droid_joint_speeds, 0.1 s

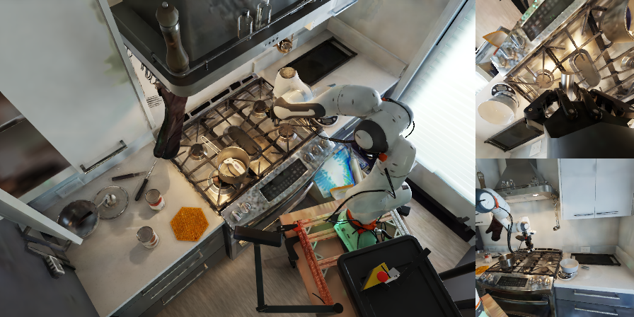R joints -4 12 26 -118 -7 132 36, 557 217 226, 6 1 -100, 19 98 2, 31. Camera -319 645 1517, 48 -12 -87, -25 -97 0

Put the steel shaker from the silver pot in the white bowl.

[-0.27, 0.12, -0.19, 0.12, 0.00, 0.04, -0.51, 1.00]
